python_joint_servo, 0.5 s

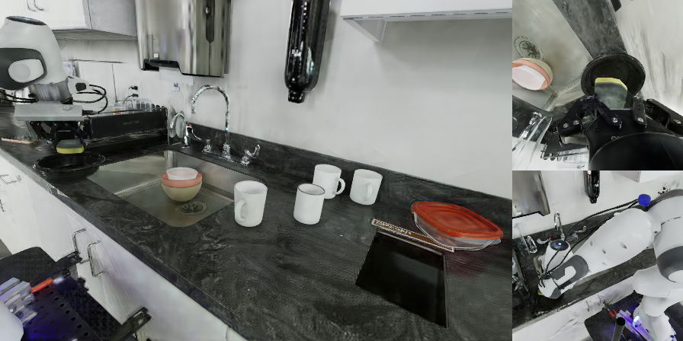R joints -36 -16 90 -144 42 160 -37, 342 410 240, 21 27 -94, -82 58 -1, 63. Camera 14 -457 493, 80 48 -36, 54 -84 8
arm.servo_j([-0.626, -0.271, 1.578, -2.513, 0.741, 2.786, -0.648])
arm.gripper.move(0.063)

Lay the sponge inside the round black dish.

arm.servo_j([-0.828, -0.256, 1.790, -2.462, 0.732, 2.802, -0.616])
arm.gripper.move(0.023)
